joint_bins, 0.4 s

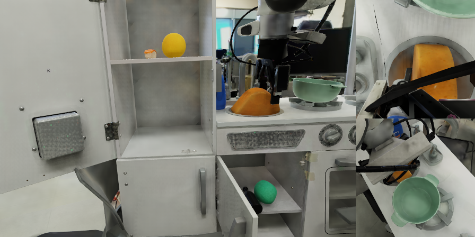R joints -26 47 32 -81 -33 125 -59, 754 -36 301, 12 -7 -99, -95 27 -13, 80. Camera 214 406 422, 92 -30 -25, -32 -95 -5

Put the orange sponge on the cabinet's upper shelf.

128 128 128 129 129 127 128 76
